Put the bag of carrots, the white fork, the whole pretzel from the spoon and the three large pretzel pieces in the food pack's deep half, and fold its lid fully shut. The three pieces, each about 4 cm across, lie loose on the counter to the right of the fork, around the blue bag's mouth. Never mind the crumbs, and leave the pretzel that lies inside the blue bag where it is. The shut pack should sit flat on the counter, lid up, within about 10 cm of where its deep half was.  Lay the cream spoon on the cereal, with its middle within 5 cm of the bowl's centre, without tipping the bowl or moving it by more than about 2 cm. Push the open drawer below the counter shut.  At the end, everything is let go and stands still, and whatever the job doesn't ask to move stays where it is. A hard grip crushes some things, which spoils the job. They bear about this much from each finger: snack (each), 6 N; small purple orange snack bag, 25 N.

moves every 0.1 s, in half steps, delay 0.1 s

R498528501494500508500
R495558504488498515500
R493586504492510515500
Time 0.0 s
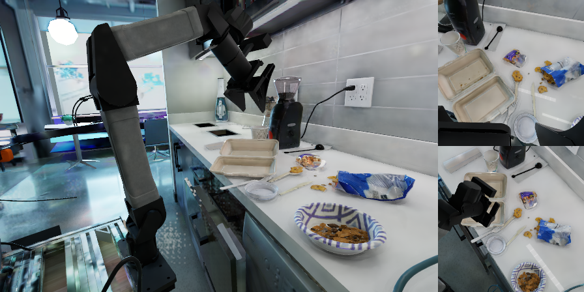C514 R527517406561566543562492422075

R494614506494520515500
R491616505498528511500
R497598505507534502460
R506584506513540494460
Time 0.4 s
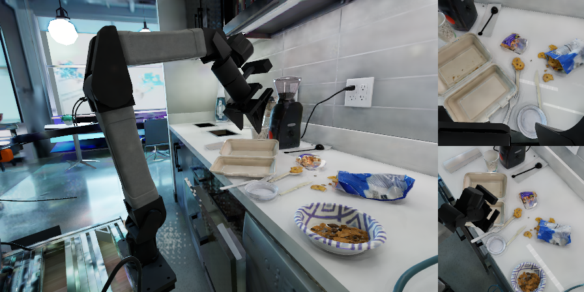C514 R524535407559573535556494418060

R508574506514540491464
R510578509516540490486
R511578509518540490506
R508578506516538490500
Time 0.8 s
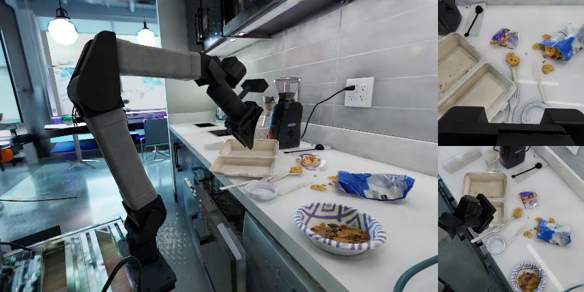C514 R524548407566569529542498409024

R509554503512530492500
R508542506507520496500
R508538506502514499500
R501546504497508503500
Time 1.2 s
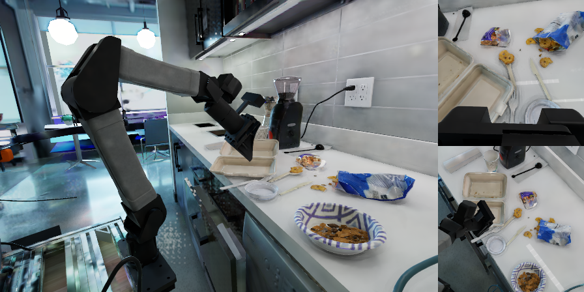C514 R525553408571565525532502405023

R496556499492506507500
R492562496489504510500
R492564496487504511500
R490566495485504513500
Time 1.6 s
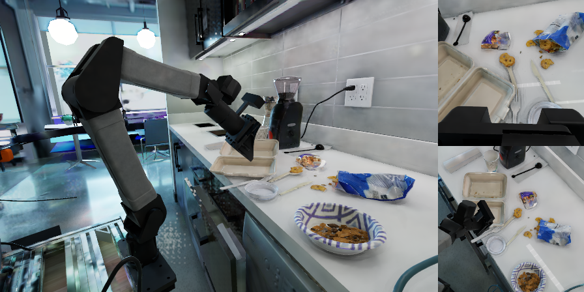C514 R525555409572565525531502405023

R490566495485504513500
R489566493485502513500
R489560491487502511500
R489556491489502510500
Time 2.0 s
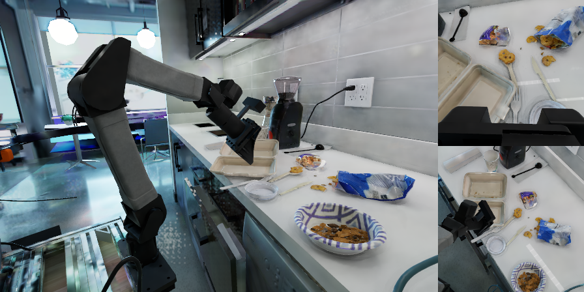C514 R525558410571567523530501405023

R489550491489502510500
R490548491488502508500
R490548491488502508500
R490546491488502508500
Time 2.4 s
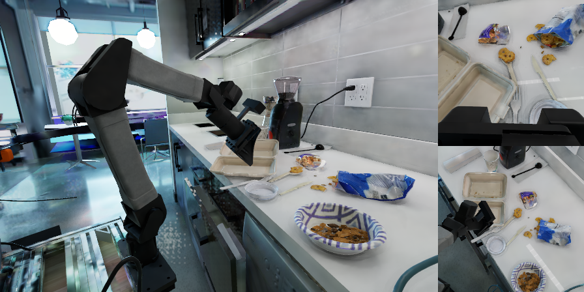C514 R525559410571567523530501405023

R490540491491502510500
R496524493494502506500
R496508495
R499502496
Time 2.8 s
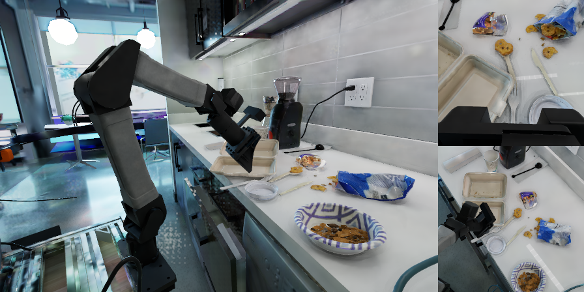C514 R524563409568570520529498404023

R497502497
R497502497
R497502497
R497502497
R497502497
R497502497
R497502497
hold
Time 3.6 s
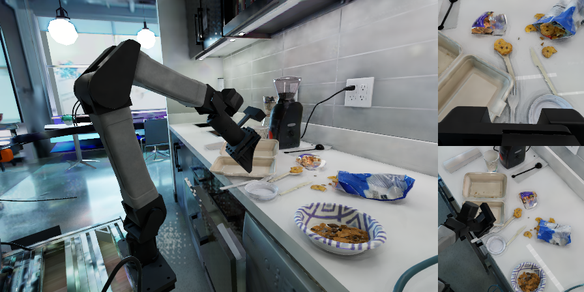C514 R524564409568571519529498404023

hold
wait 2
R499512503499500503500
R496524506495500504500
R495536504492500507500
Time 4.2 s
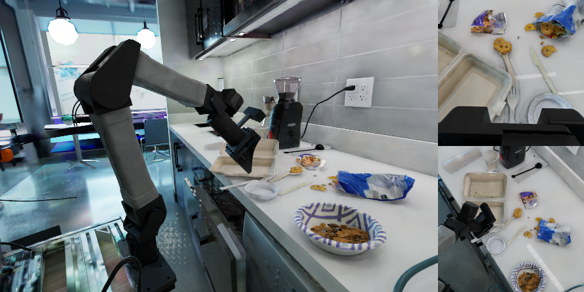C514 R523565409568571519529497404023

R497542503491500510500
R500530500494500506500
R502518499
R503512501498500501500
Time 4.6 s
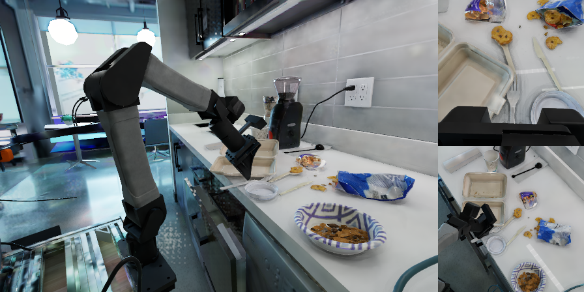C514 R522570409564575515530494405023

R503510501
R503512503499502503500
R503512503
R503512503499500503500
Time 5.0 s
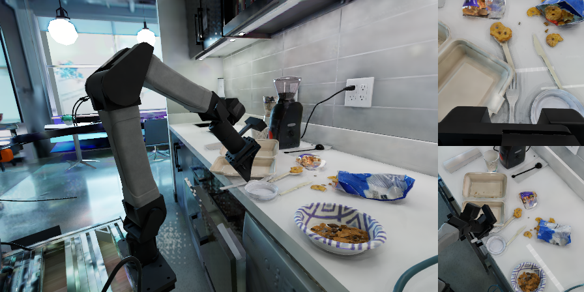C514 R522572408563576514530493405023

R503510503
R503510503498500501500
R503512503
R503512503496500501500
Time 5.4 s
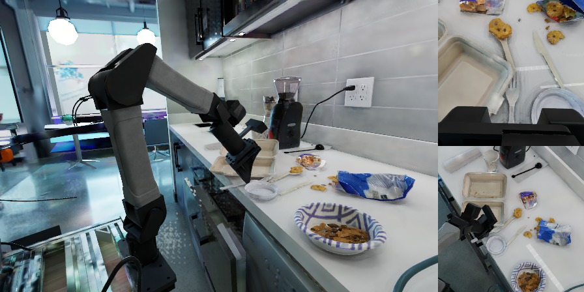C514 R522573408562577513530492405023

R503512503
R503512503498500501500
R503506503
R503506503
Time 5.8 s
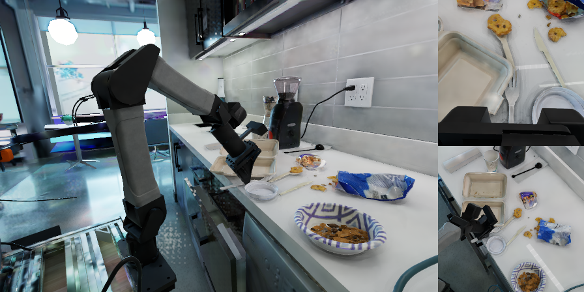C514 R522574408562578512530491405023

R503506503
R503506503
R503506503
R503506503
R503506503
R503506503
R503506503
R503506503
R503506503
R503506503
R503506503
R503506503500500500478
R503506503500500500478
R503506497498502501490
R503506495499500503493
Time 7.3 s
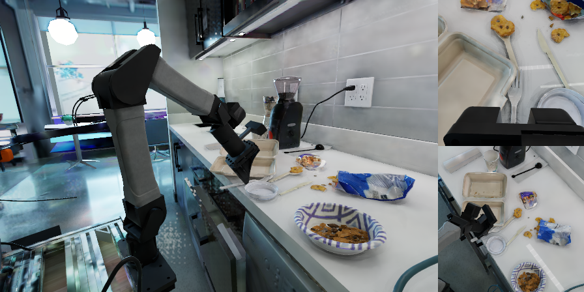C514 R522574410562577513530492405008

R503506495499500503493
R503506495498500501493
R503506495
R503506495
R503506495
R503506495
R503506495
R503506495
R503506495
R503506495
R503506495
R503506495
R503506495
R503506495
R503506495
R492502490
R485500486500498500493
R480498484
R482498483
R478496478498498501493
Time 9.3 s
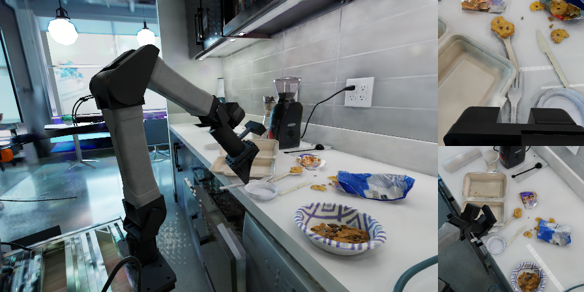C514 R522574410563576515530493405008

R473496475
R468494473498496501493
R463492472
R466492474
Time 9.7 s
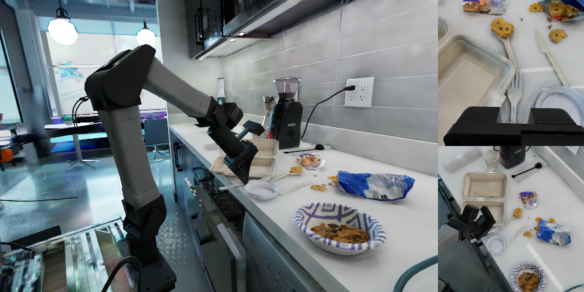C514 R520574409565575516530494405008

R471492478
R475492481
R477492480
R477492480
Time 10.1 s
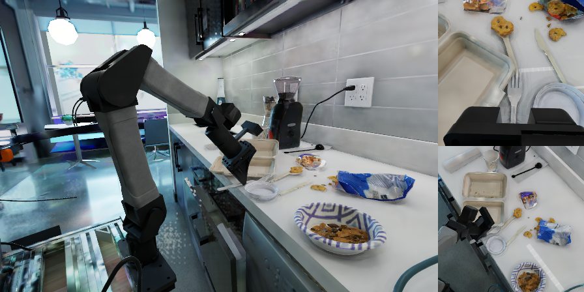C514 R519574408565575516531493405008

R480492484
R489492491
R496490501
R503490508506498498493
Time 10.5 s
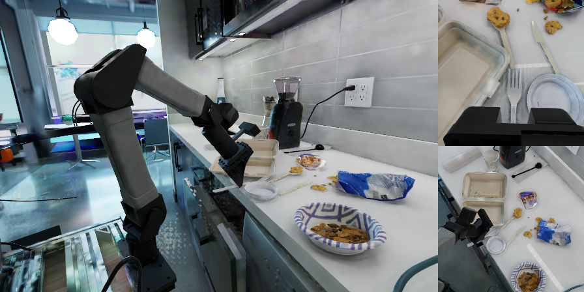C514 R516574405562577513531491405008

R506492511505498496493
R506492511507498496493
R506494511505498496493
R508494510505498496493
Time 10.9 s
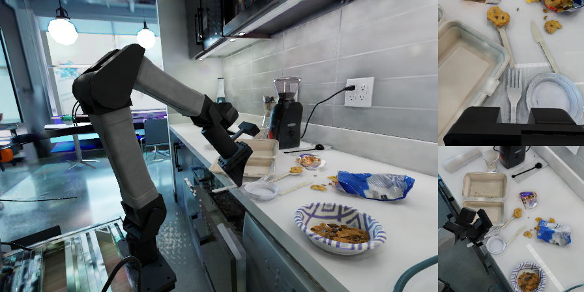C514 R516574404562577514532491406008

R508494512505498496493
R508494510
R507496508
R506496504
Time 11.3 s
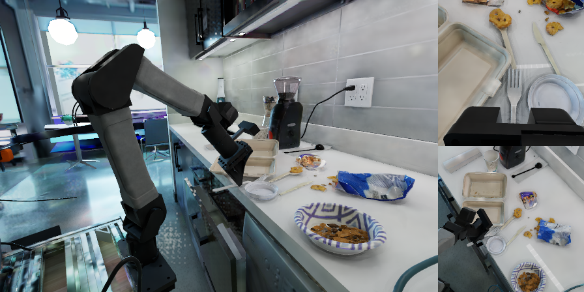C514 R516573406563576516532493406008

hold
hold
hold
hold
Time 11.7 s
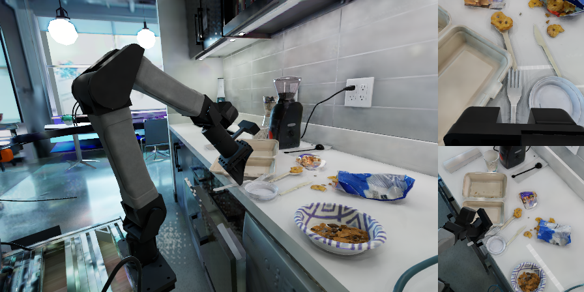C514 R517573406563576516533493406008

R502474499506502494493
R502448499515502489493
R502414499525506481493
R502396499530512477493
R501388502533520480493
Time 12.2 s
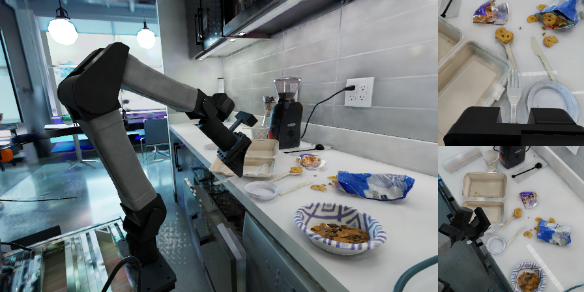C514 R517562407570567524532501405008

R503384501535526484493
R511382526532528489493
R516384547530530494493
R519424568518526502493
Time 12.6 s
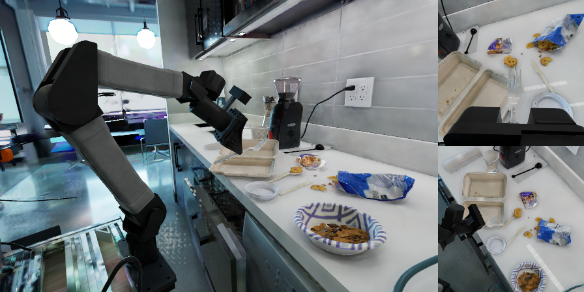C514 R518543412578555531525517405008

R520472573506524511493
R521514569496522518493
R513526540491520516493
R516516541494520513493
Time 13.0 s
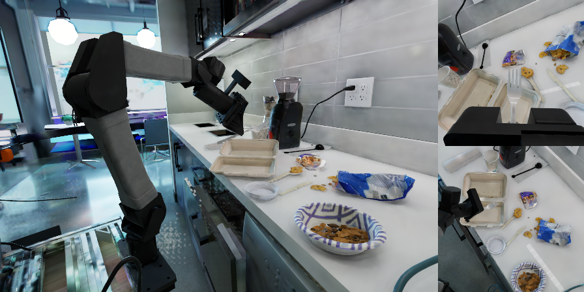C514 R521538426577556529519523404008

R517506551497522509493
R522504571498522507493
R517510551498518507493
R516516547497520505493
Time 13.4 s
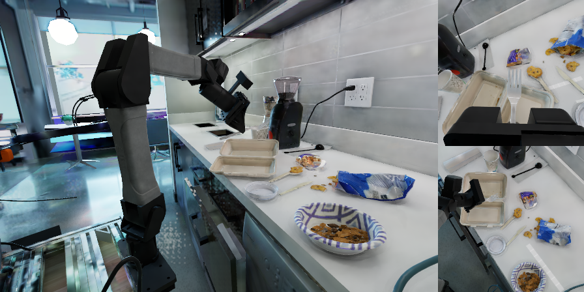C514 R523538437577558526514525404008

R519514551497522505493
R524508572501522504493
R516514554499518504493
R517520549499520504493
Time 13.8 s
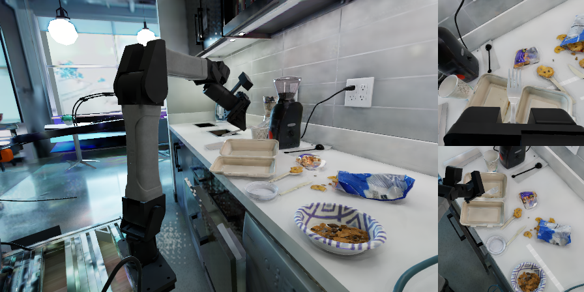C514 R525538448578558524508528404008

R519520551501522502493
R524516572504524501493
R518520553501520502493
R516540547497516503493
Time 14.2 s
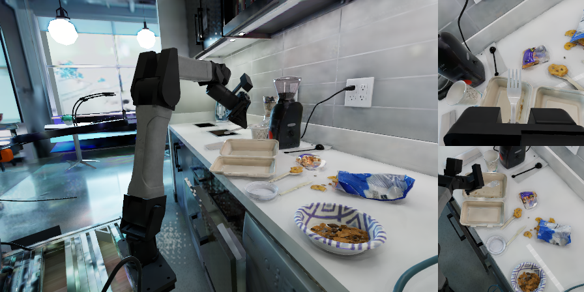C514 R528538459579557522502533406008

R517556543491514503493
R521566556491512503493
R517586549485510505493
R511602532481508506493
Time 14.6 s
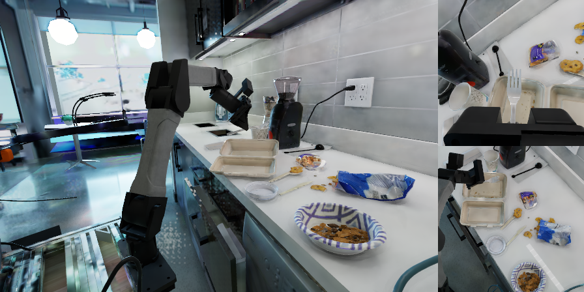C514 R530544468579558519499533406008

R510602516477508508493
R509580508480508504493
R509568508484508503493
R508558504486508503493
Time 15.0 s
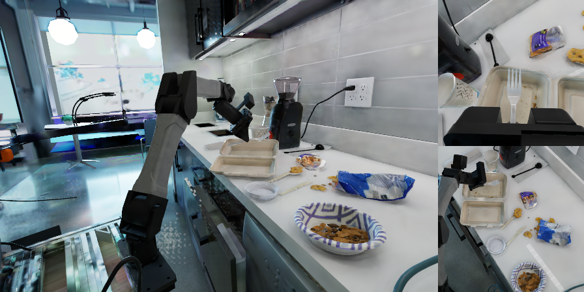C514 R531556471577562514497525403008

R508554504488506502493
R505554503488506502493
R504552501488506502493
R504544501488506502493
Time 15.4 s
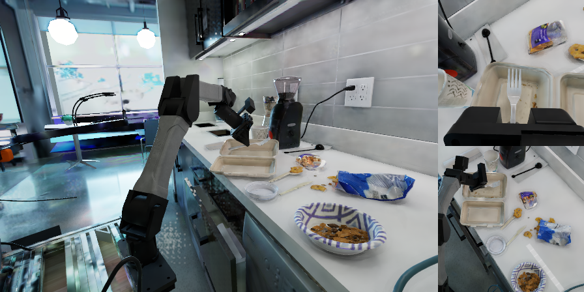C514 R531560471576564513497523403008

R504544501490506501493
R504540499490506501493
R503542497488506502493
R503548497488506502493
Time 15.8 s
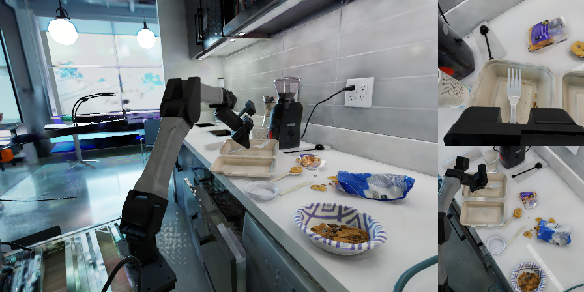C514 R532562472576564512497522402008

R503548495488506502493
R500542494488506502493
R500536494490506501493
R502534493490506501493
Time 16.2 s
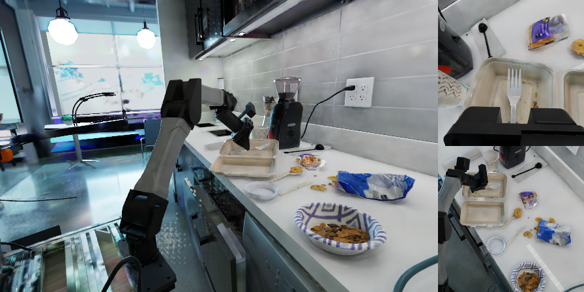C514 R532563472576565511497521402008

R502534493490506501493
R502534493490506501521
R500530494492504501521
R498516494494504500519
hold
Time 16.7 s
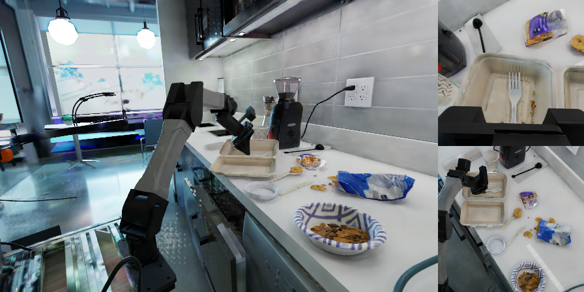C514 R532568471575566507495516401029

R502494499
R503496501
hold
hold
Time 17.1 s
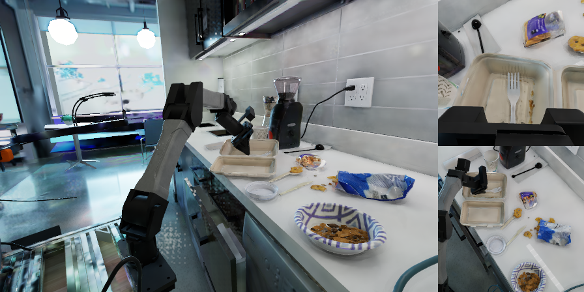C514 R532567471576565506494516402027

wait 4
R499470498506498498500
R499438496511498494500
R503396484511482494500
R508356474511466494500
R505360477513468496500
R525378460509470495500
R537418447501472497500
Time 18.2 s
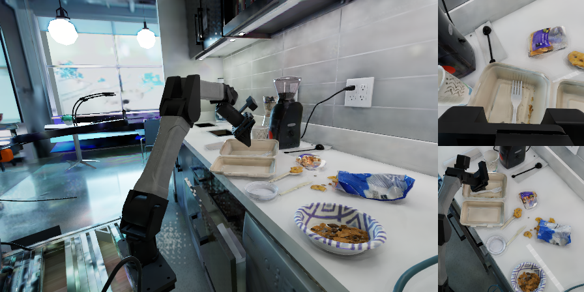C514 R534553468576563516504519402027

R542450435492468501500
R529468448492474501500
R529466448492472501540
R531460447493470498540
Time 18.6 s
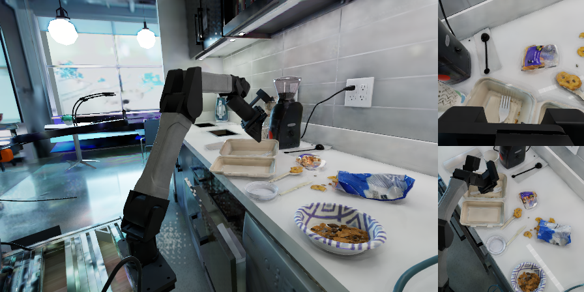C514 R542552458573567516512511401041

R536456439493466498527
R533454447499472496505
R538452445498472494500
R537454445497468492500
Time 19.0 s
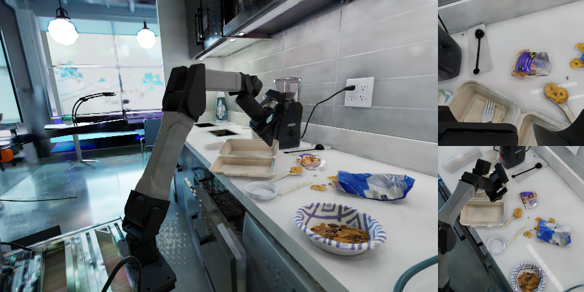C514 R550552449569570518521505402068

R541456440496466493500
R528458452497470492500
R536462450499474492500
R535468448499474492500
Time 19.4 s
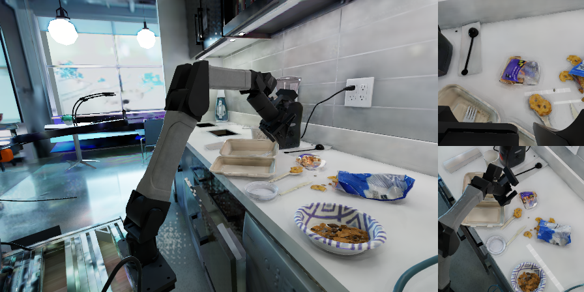C514 R557552440567571520530499404068

R542472442497474492500
R530468456499478492500
R526488466501486496500
R518510479500490500500
